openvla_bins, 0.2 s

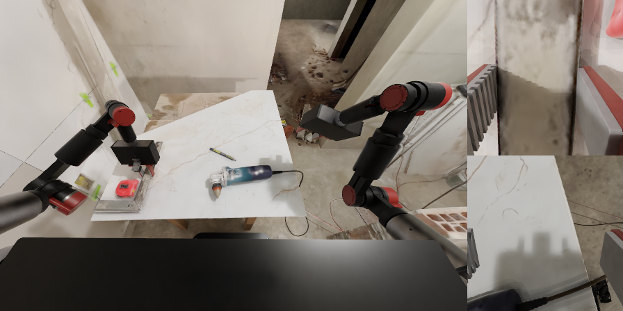R 277 -85 597, -13 9 99, 93 35 9, 60. L -374 77 688, 0 77 64, -100 0 -1, 37. Base. Head 0 56. Camera 643, 1 -57 -82

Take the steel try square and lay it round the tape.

128 128 128 128 128 128 218 128 129 130 128 128 128 0 128 128 128 128 128
